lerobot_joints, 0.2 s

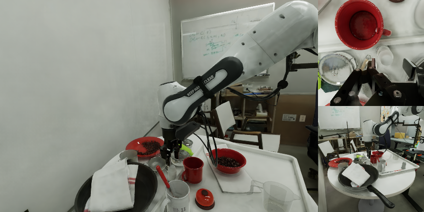R joints 0 58 -1 -71 1 127 6, 745 -7 102, -2 0 -100, 12 99 0, 55. Camera 456 480 497, 56 -79 -24, -83 -56 -7
{"j1.pos": 0.0, "j2.pos": 58.0, "j3.pos": -1.0, "j4.pos": -70.9, "j5.pos": 1.4, "j6.pos": 127.4, "j7.pos": 6.3, "grip.pos": 65}

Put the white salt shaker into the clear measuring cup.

{"j1.pos": -0.1, "j2.pos": 60.7, "j3.pos": -0.9, "j4.pos": -69.3, "j5.pos": 1.3, "j6.pos": 129.5, "j7.pos": 6.0, "grip.pos": 65}
